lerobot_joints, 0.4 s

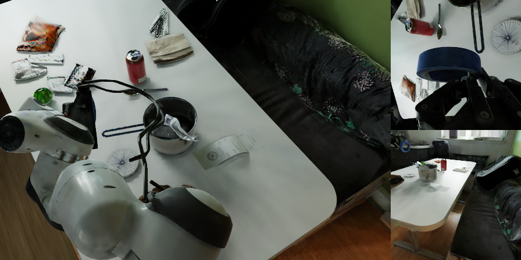R joints 72 48 -41 -86 -12 144 -29, 655 446 219, 58 -22 -78, -80 2 -60, 14. Camera -25 231 1106, 57 -8 -82, -15 -99 0
{"j1.pos": 72.3, "j2.pos": 47.8, "j3.pos": -40.8, "j4.pos": -86.1, "j5.pos": -11.8, "j6.pos": 143.9, "j7.pos": -29.2, "grip.pos": 16}

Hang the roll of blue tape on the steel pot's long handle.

{"j1.pos": 73.7, "j2.pos": 52.7, "j3.pos": -41.5, "j4.pos": -87.0, "j5.pos": -14.1, "j6.pos": 146.8, "j7.pos": -24.2, "grip.pos": 0}
